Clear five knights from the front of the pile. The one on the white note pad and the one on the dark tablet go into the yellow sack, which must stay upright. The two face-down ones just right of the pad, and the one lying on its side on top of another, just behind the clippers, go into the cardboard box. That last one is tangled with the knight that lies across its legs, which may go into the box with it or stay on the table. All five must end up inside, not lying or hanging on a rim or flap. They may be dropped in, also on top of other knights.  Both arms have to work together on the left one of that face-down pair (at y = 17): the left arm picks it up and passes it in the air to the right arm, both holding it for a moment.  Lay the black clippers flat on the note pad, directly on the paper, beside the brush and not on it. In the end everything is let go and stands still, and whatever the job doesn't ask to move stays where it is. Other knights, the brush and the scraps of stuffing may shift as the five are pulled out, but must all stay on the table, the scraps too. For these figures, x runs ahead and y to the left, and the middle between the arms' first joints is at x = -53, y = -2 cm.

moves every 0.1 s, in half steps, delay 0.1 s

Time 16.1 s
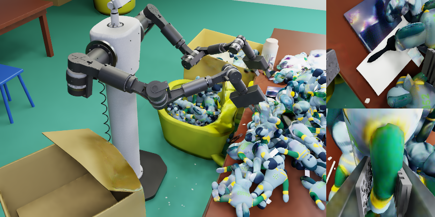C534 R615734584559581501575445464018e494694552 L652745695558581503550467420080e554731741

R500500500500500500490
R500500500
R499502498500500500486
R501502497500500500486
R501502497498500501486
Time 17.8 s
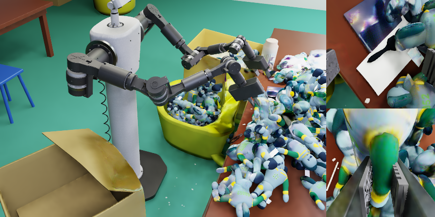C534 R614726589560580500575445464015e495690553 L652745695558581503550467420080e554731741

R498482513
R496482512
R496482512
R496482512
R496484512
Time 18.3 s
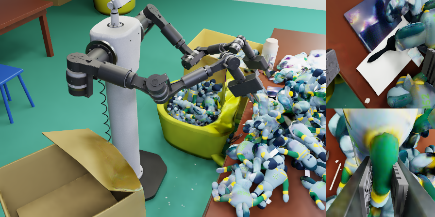C534 R613722591559580500575445464015e495688554 L652745695558581503550467420080e554731741

R496482512
R498482511
R498482511
R496482512
R497482514
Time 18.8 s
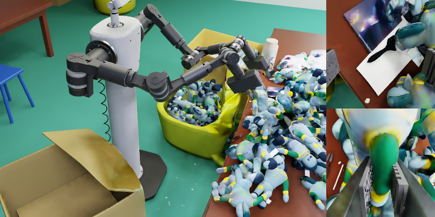C534 R611718594559581500575445464015e496685555 L652745695558581503550467420080e554731741

R498482513
R496482512
R496482512
R495484510
R498490505
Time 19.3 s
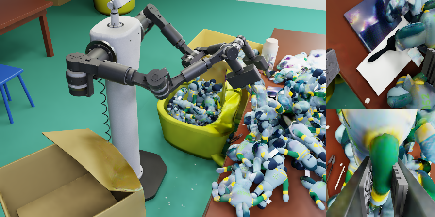C534 R611714597560580501575444465014e496683556 L652745695558581503550467420080e554731741

R501496502
hold
hold
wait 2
R490470508
R480440514
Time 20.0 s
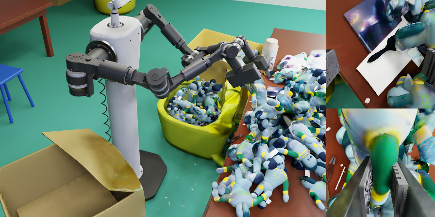C534 R610711598560580501575444465014e496681556 L652745695558581503550467420080e554731741

R468424505502502499490
R457422494502506499490
R446426475500512500490
R438432459500516500490
R435434451502518499490
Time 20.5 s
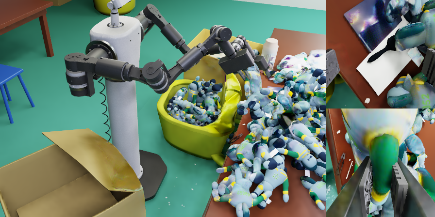C534 R597693596559581497573446458014e493673551 L652745695558581503550467420080e554731741

R435436449502518499490
R435438449500518500490
R433434450500518500490
R434436452500518500490
R433434450502518499490
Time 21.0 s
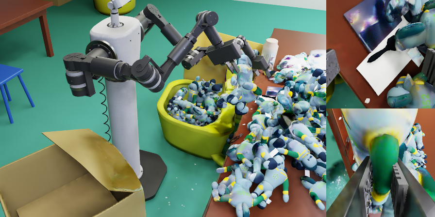C534 R579677584556582488565447446014e487664541 L652745695558581503550467420080e554731741

R434434452502518499490
R433434450502518499490
R464460473500510500490
R492486490
hold
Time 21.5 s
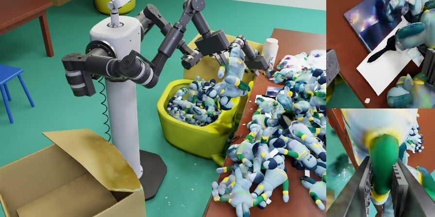C534 R566665574555582483558448438014e481657534 L652745695558581503550467420080e554731741

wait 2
R497504492e495502493
R488512466499506503490e485504478
R474524429499514504490e472506457
R457534392498522507490e455508435
R438546365498528511490e438510423
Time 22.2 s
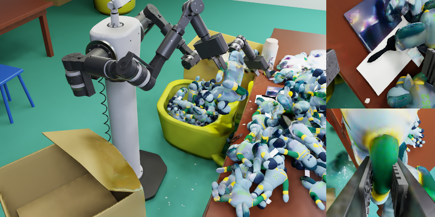C534 R562669562551583478554449433014e475658527 L652745695558581503550467420080e554731741

R417558343497532514490e420512410
R394568326497538516490e401516404
R365578315499544520490e381520401
R337586317500546523490e365524404
R310594324501548525490e346526411
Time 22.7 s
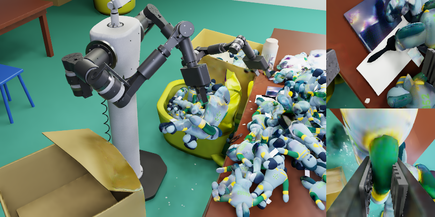C534 R531687519525589463536456418014e449662505 L652745695558581503550467420080e554731741

R289598341501550527490e334528424
R267600363505552530490e325530440
R247600390507554531490e314534457
R237596421508552533490e312534475
R239588455512550532490e313534496
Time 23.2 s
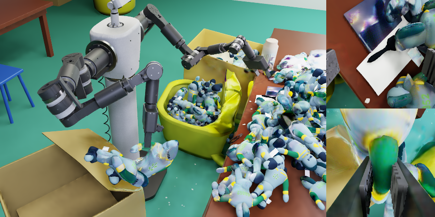C534 R471713488482592465506466406014e406670491 L652745695558581503550467420080e554731741

R248580487514548531490e321532512
R261570515515544531490e331530527
R278560538517542528490e342530540
R302548553515538524490e360528549
R329540562515532522490e379524553
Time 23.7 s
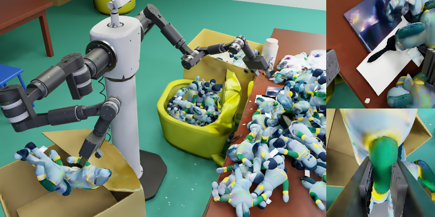C534 R411731492448585492476476406014e366677496 L652745695558581503550467420080e554731741

R359530564513528519490e400518551
R393520556512522515490e423514545
R425514544509516512490e447510534
R456508527505510507490e468506522
R483502511e486502509
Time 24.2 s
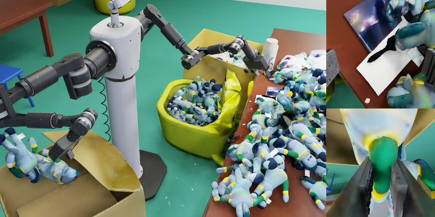C534 R386736505438578509463481409014e347681505 L652745695558581503550467420080e554731741

R496500501
hold
hold
hold
R500500500500500500540
R500500500500500500540
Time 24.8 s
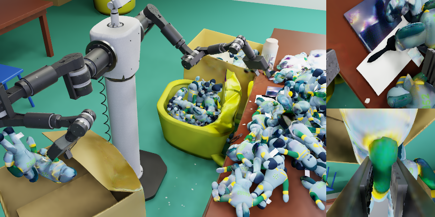C534 R385736505438578509462481409025e345681506 L652745695558581503550467420080e554731741

R500500500500500500540
R500500500500500500527
R500500500500500500511
hold
hold
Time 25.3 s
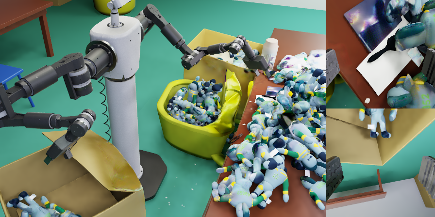C534 R385736505438578509462481409072e345681506 L652745695558581503550467420080e554731741

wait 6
L500500500500504500500e501500502
L501502496503510501500e502502506
L501504491506516500500e503500509
L502500489508526499500e505502513
L499500485511534500500e506502517
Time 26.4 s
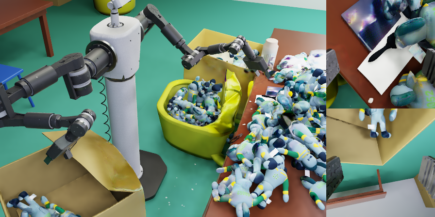C534 R385736505438578509462481409072e345681506 L652746694558581500540471413080e555731743

L498502482513538500500e508502521
L497502480514544497500e509502524
L496502478516548496500e508502529
L492504477516550496500e508500529
L489502476518554496500e509502531
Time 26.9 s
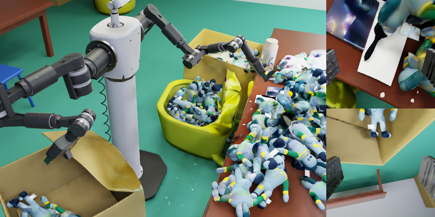C534 R385736505438578509462481409072e345681506 L650747687556582486499484401080e557732749

L487504475517556494500e509500531
L485504476516556492500e508502533
L481504477516554490500e508502533
L478502476515554488500e507502531
L477504478513552489500e507500530
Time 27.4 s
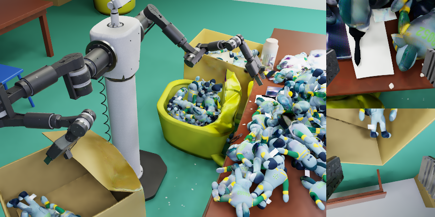C534 R385736505438578509462481409072e345681506 L645748680550581470447501415080e559732757

L476504481513548489500e507500530
L477504483511544490500e506498528
L480504486509538490500e504500524
L481502488507532491500e503500520
L483502489505528492500e502500516
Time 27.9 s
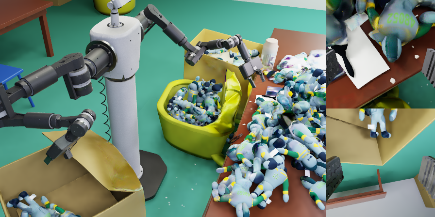C534 R385736505438578509462481409072e345681506 L639749675543580458419514443080e560732763

L487502494504520494500e500500513
L492502496503510497500e501500508
Le499500504
hold
hold
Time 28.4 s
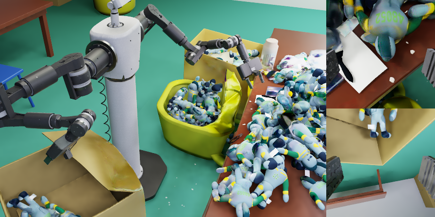C534 R385736505438578509462481409072e345681506 L638749674541580456415518451080e560732764

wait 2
L506512494e499504496
L521550475498502501500e494510483
L532592461e487516471
L531616457501502502500e484518463
L523610464e484516463
L513576476e489510474
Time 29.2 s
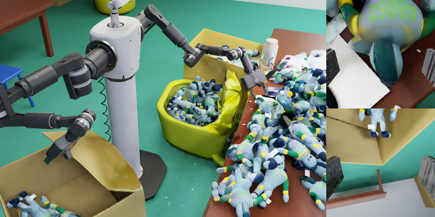C534 R385736505438578509462481409072e345681506 L645770666541579454414517452080e558734760

L502534489e496504489
L497508499
hold
hold
hold
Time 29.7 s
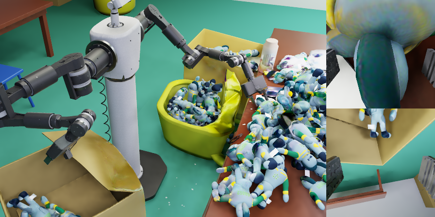C534 R385736505438578509462481409072e345681506 L645775664540580455414517452080e557735757

hold
L500500500502502499460
L500500500502502499460
L500500500500500500460
L499500498500500500460
L500500500500500500460
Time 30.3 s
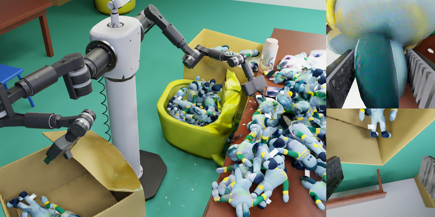C534 R385736505438578509462481409072e345681506 L646774665541580455414518453044e557735757

L500500500500500500460
L500498500500500500460
L493492511503502501490
L485482523506502504490
L484478527508504505490
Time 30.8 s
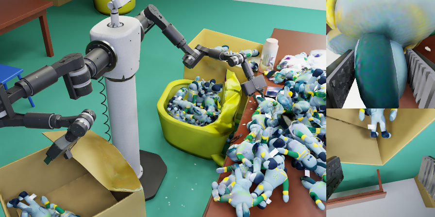C534 R385736505438578509462481409072e345681506 L644773666539581456413517454044e558734758

L486476526508504504490
L486476526506502504490
L484478527506502504490
L494484517
L500494506
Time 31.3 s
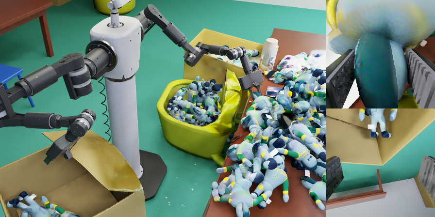C534 R385736505438578509462481409072e346681506 L639768672534585460411516458043e559732762

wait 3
R507500495499498498500e504500499
R527502482496494495500e519494487
R559504464491490493500e542488474
R590506450487484488500e567484461
R625506440484478485500e589482453
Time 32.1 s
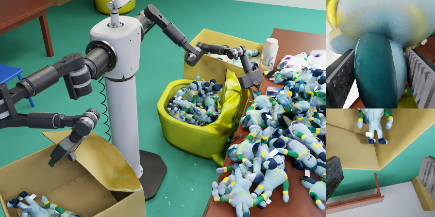C534 R396737499442582501467478408072e355680501 L640768672534585460411516458043e560732762

R658508436482472481500e613484448
R690510444485468476500e633488450
R727512458485462471500e655494452
R751516483487458471500e670502464
R771522514490456467500e684514478
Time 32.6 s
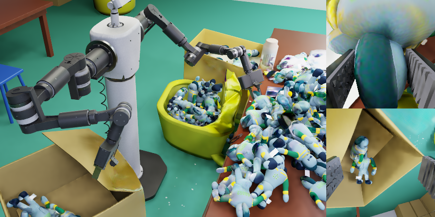C534 R449740485468591474489469406072e388678491 L640768672534585460411516458043e560732762

R787524551495454463500e690526495
R797526592499450462500e697538514
R793528632505450462500e696550535
R783528674510452462500e693560555
R759522704514454463500e679566575
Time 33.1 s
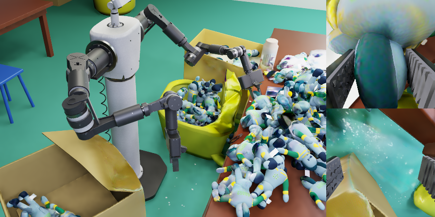C534 R526746509516594470517467407072e435688496 L640768672534585460411516458043e560732762

R734516728519456463500e661572590
R702510744522462466500e646574604
R673502752525464470500e629574615
R640494745526468471500e606568617
R611490728525474474500e586562613
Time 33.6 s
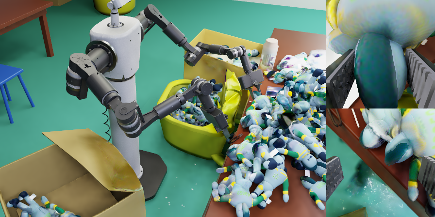C534 R578746569552585499539475411072e471704520 L640768672534585460411516458043e560732762

R585486710522478479500e569554609
R560482676520482484500e552544596
R543482646519486487500e538536580
R528488605514490491500e524526559
R513494559507494495500e512514534
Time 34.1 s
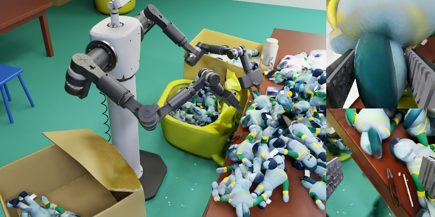C534 R594741610563575521549483414072e485715541 L640768672534585460411516458043e560732762

R503496526e505504513
R500500506
hold
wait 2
R511512502e503504508
R537542508502502499500e506516528
